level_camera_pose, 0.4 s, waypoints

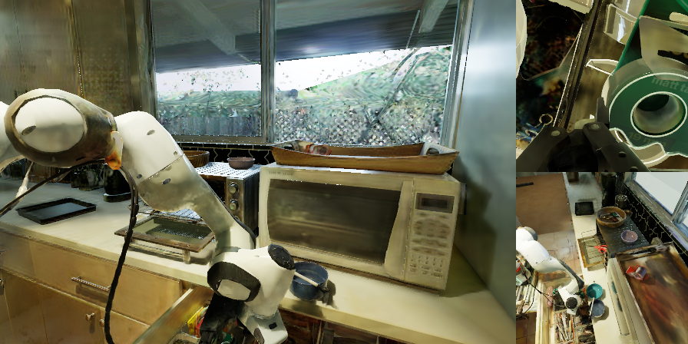R -76 583 544, -37 91 16, 13 -12 98, 55. Camera 433, 0 18 98, 100 0 0
R481646386463591516513488598055

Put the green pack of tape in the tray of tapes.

R485647386466592517513486598082
